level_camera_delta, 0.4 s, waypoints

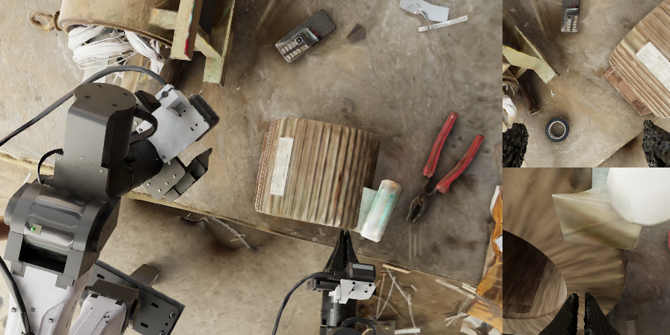R 173 860 -90, 12 25 96, 99 1 -13, 8. L -73 671 69, 46 80 39, 64 0 -76, 79. Camera 967, 2 100 3, 100 -2 0

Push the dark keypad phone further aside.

R500497500501500501501 L502501502500500500501
